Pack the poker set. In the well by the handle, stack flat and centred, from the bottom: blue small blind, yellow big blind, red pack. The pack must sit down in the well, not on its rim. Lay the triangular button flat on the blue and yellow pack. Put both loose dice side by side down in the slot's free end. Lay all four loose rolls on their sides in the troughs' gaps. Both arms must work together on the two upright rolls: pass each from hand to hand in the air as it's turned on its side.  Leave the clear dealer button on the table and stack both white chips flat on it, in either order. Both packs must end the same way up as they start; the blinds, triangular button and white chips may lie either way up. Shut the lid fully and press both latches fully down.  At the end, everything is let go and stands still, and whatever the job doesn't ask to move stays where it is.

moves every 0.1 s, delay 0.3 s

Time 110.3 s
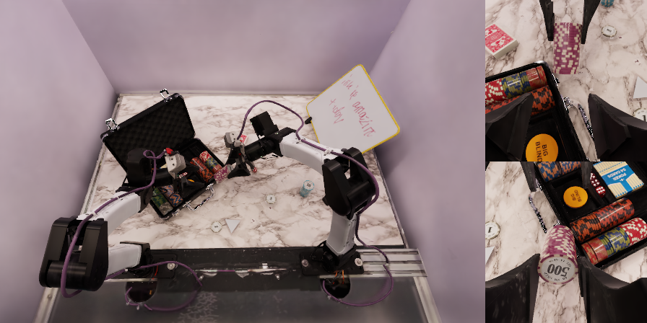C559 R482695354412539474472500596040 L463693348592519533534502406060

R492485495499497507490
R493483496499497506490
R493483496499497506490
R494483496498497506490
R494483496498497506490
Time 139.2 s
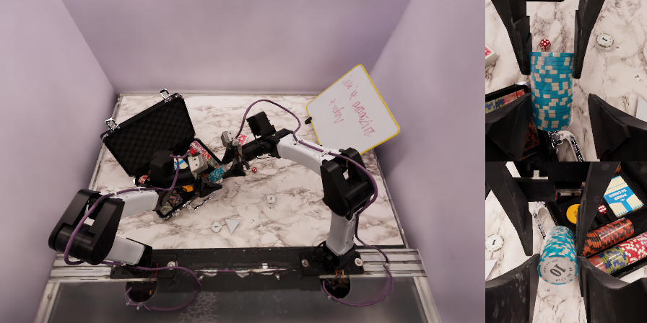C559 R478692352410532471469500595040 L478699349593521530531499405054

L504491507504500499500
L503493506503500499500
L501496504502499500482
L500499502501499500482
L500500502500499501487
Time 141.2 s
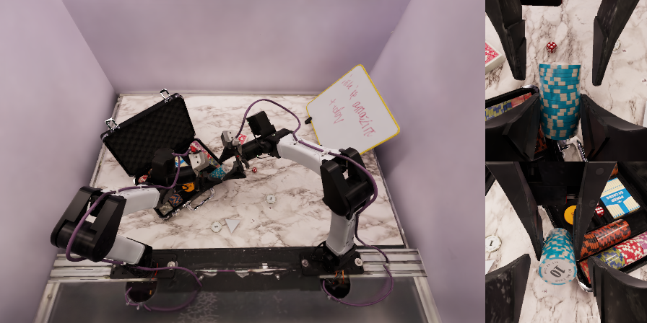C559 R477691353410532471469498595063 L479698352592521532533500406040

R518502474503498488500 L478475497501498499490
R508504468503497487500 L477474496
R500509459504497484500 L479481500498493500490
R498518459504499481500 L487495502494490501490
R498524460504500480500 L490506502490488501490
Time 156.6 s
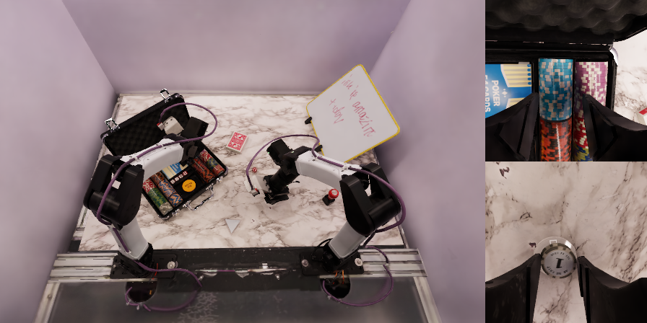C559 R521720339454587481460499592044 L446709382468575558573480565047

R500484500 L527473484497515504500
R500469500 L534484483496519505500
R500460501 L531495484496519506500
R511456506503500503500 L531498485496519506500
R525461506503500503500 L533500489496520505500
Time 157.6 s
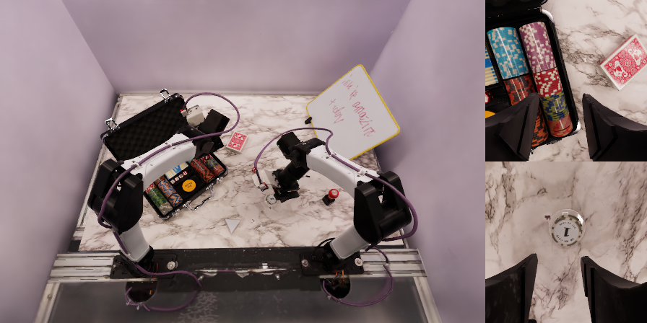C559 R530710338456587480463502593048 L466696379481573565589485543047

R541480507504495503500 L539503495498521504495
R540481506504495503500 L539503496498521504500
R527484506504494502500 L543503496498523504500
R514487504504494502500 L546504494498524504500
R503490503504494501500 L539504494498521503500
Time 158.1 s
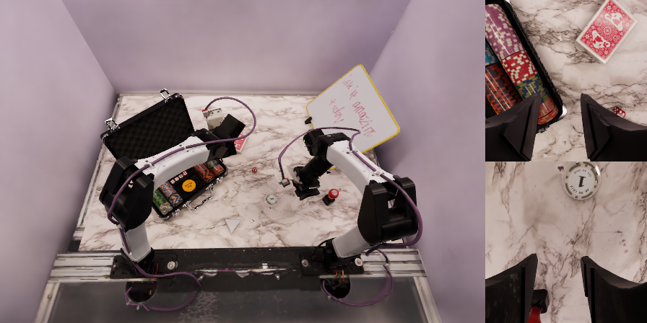C559 R546706339455587480465503593048 L479698377491574566597491523043

R501491504504496501500 L540504493498522504500
R500491505504497501500 L542504493498523504500
R500491505504498501500 L537503495498520503500
R500492505503498501500 L538505493498522504500
R500494503 L534507493498522504500
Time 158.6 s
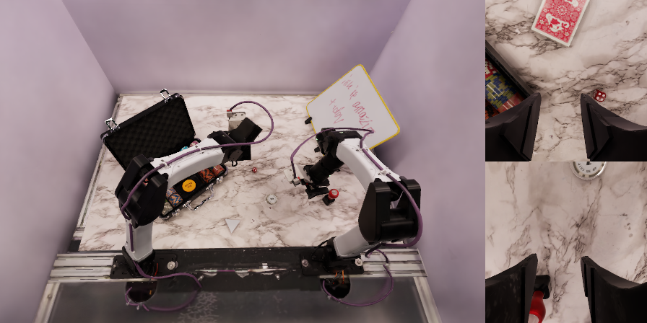C559 R551705340454586479462502593048 L494699375503575566600496500043

R500497501 L532507494498521504500
L525512494498516503500
L517515496498511502500
L511516497499508501500
L508515499499506500500
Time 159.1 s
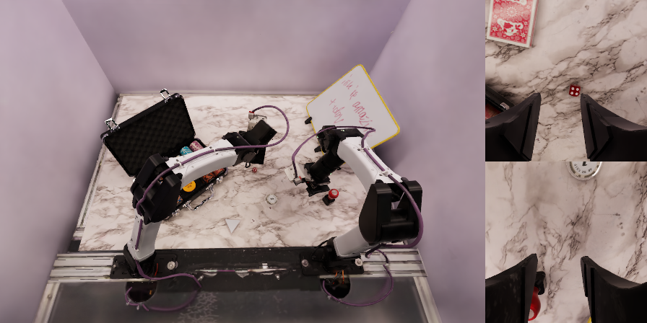C559 R551703341454587480459499591048 L507701374513576564598501479043

L508514499499505499500
L506515497499505499500
L505518495498505500500
L504520494498505501500
L504519494497505501500
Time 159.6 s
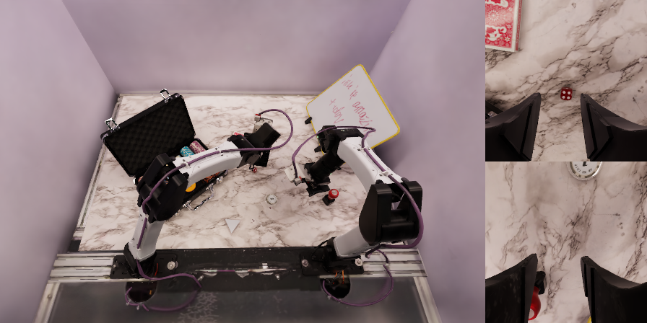C559 R551703341454587480459499591048 L510704374515576563597501475043

L503517495497505501500
L501514495497505501500
L500512495498504501500
L500511495498504501500
L499511494498504502500
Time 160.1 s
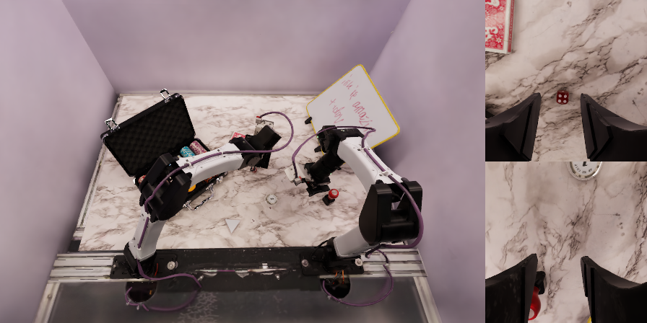C559 R551703341454587480459499591048 L511706374516576563597501474043

L499510495498504502500
L500509495498504501500
L501506496498503500500
L501503498
hold
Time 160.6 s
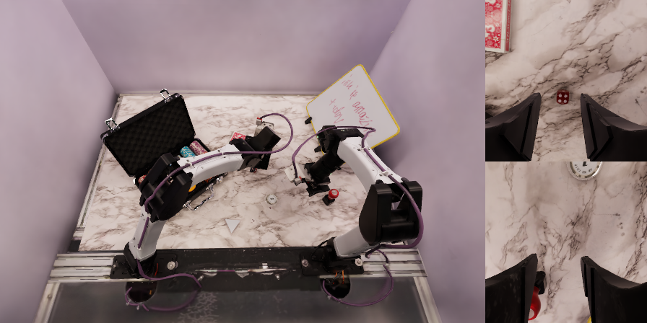C559 R551703341454587480459499591048 L511708373517576562596501472043

hold
hold
hold
hold
L498509498501504501500
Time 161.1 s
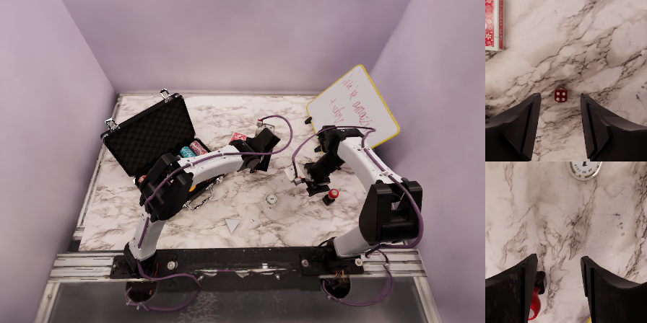C559 R551703341454587480459499591048 L512709373519577561595501470043

L497518494501508501500
L497525494501508501500
L500522498501505499500
L506508504503503497500
L508504506503501496500
L505503504
L502504502
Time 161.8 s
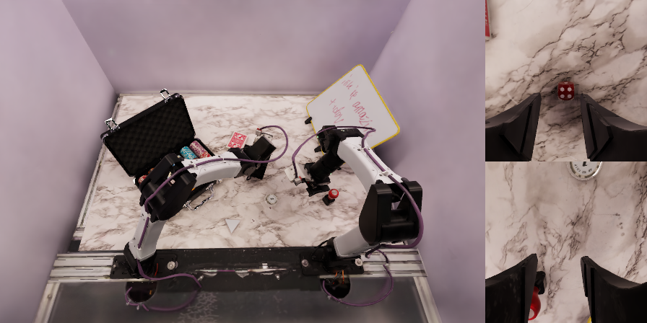C559 R551703341454587481459499591048 L509718370520579558593503464043

L500502501
L500502501
L499502501500500500481
L499502501500500500481
L499502501500500500486
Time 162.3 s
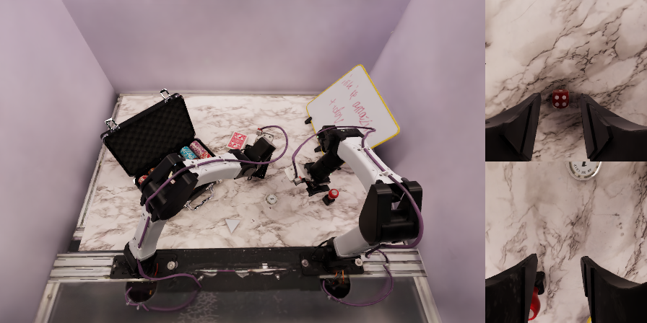C559 R551703341454587481459499591048 L511719371522577560593501463043

hold
hold
hold
hold
L500500500500500501484
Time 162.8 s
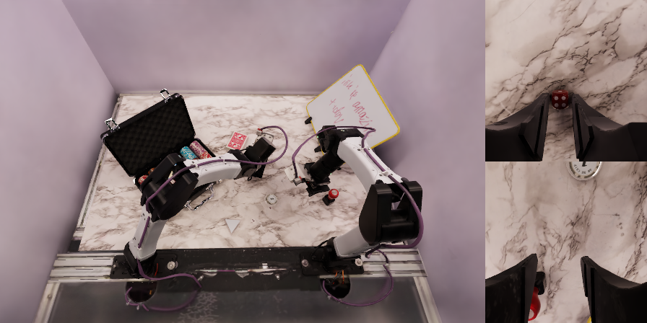C559 R551703341454587481459499591048 L511719371523577560593501463024

L500500500500500501484
L500500500500500500489
L499500500500500500493
L499499500500500500493
L500500500500500500493
L500478499
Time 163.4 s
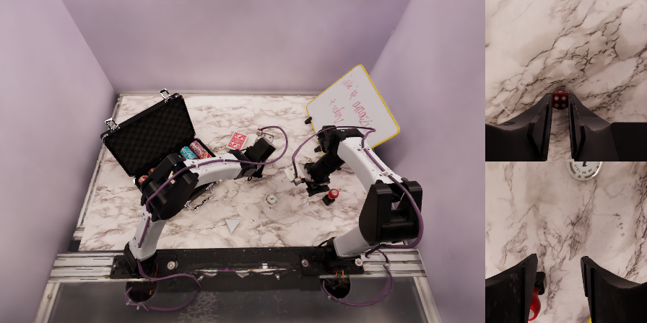C559 R551703341454587481459499591048 L511719371523577560593501463016

L499456499
L491438499501502501490
L483420500503504500490
L484430499503503499490
L473441499504504498490
L464457501504505499490
L453469498504507501490
L462475498504506501490
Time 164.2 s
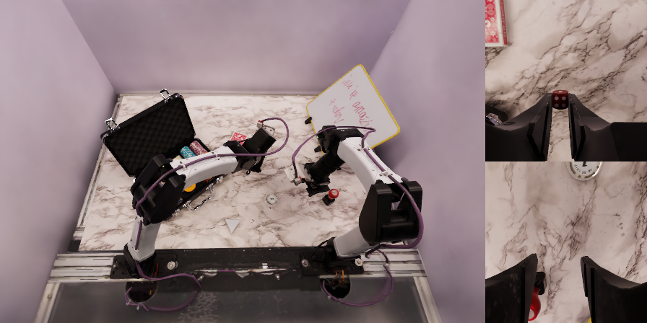C559 R551703341454587481460499591048 L509705370523577559591503460016

L465476500506508500490
L467477501508511498490
L459481500508513499490
L468479503508510498490
L471476505509510497490
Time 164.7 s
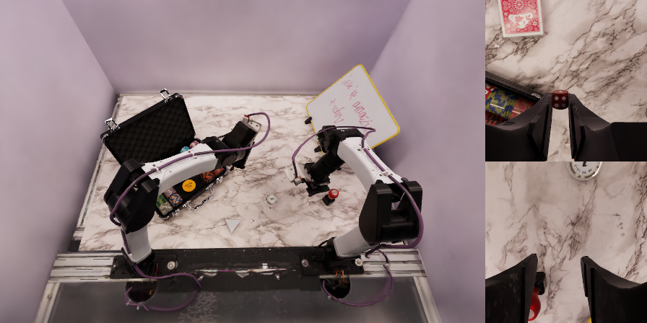C559 R551703341454587481460499591048 L494699369524577559588507454016

L472479504510511496490
L461484501509512497490
L469483502508509497490
L472481504510511497490
L473484503510513497490
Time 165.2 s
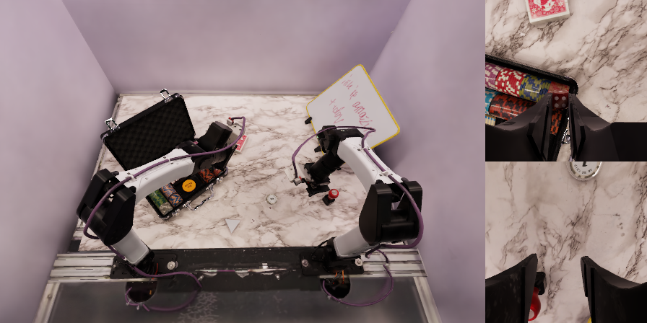C559 R551703341454587481460499591048 L479699367529575559583511445016

L464490500510514499490
L470488502509511499490
L474491502510512498490
L477496502509513498490
L472503501508512498490
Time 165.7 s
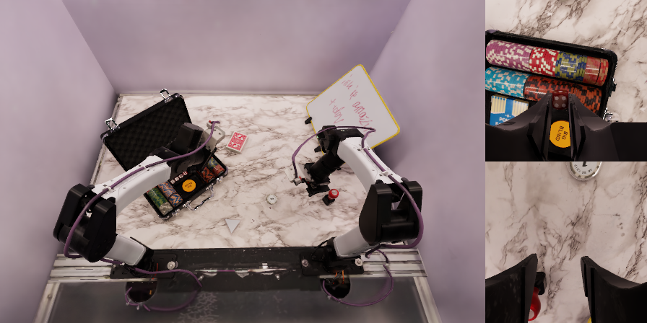C559 R551703341454587481460499591048 L462699367533573560577516438016

L475501502508510498490
L489500503509509497490
L498500503508508497490
L502501504508506496490
L501500505507504496490
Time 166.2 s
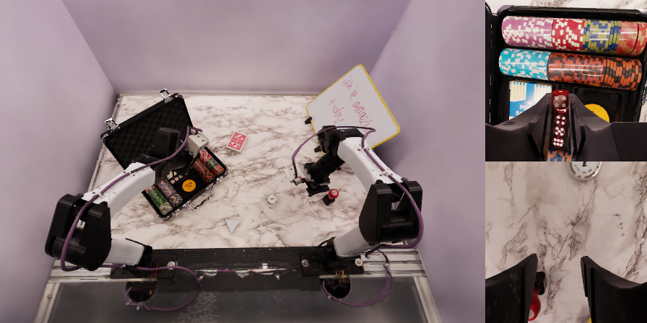C559 R551703341454587481460499591048 L450704366537571559571519432016

L500500506506503497490
L500499506505502497490
L500500506504502497490
L499503504503502497490
L499505503502501498490
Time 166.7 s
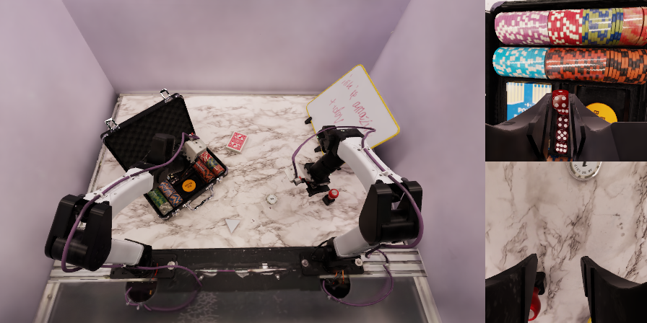C559 R551703341454587481460499591048 L449708366541569560568521429016

L500503502502501498490
L501499503502501498490
L502496503502501497490
L501496503502501497490
L501496503502501497490
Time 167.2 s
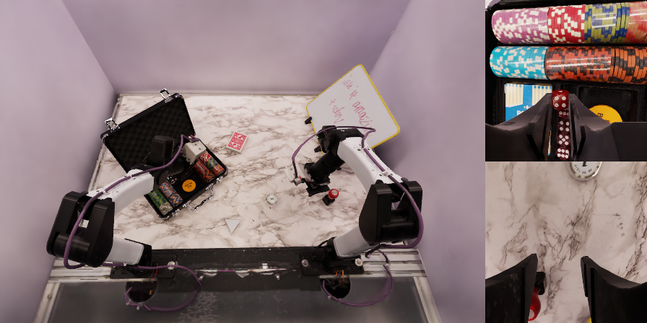C559 R551703341454587481460499591048 L448710366542568560567522429016

L501496502502501498490
L501497501
L501498500
L501498500
L500498500
